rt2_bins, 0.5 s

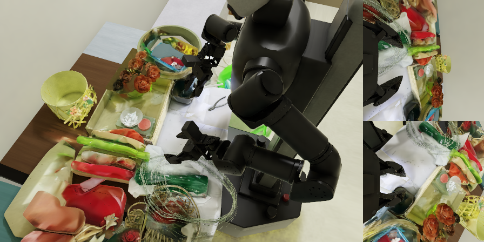R 286 -69 140, 32 32 -89, 72 -70 0, 45. L 263 233 173, 80 -11 -59, -15 -99 -1, 92. Camera 14 756 1264, 19 -50 -84, -94 -35 0

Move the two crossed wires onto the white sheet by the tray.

0 93 165 98 96 156 140 135 128 128 128 128 128 128 0
